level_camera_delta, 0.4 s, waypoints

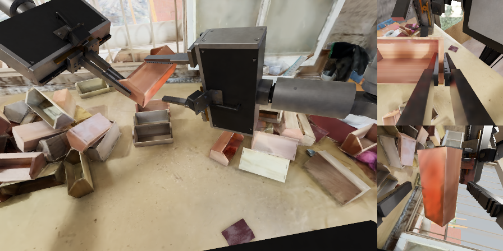R -52 165 301, -88 15 46, -21 -97 -8, 82. L -112 167 281, 78 57 -28, -44 17 -88, 6. Base. Head -9 43. Camera 446, 0 68 73, 100 1 0

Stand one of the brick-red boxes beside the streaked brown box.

R523496488500500500499 L500500500500500500494 B500500500 E500500
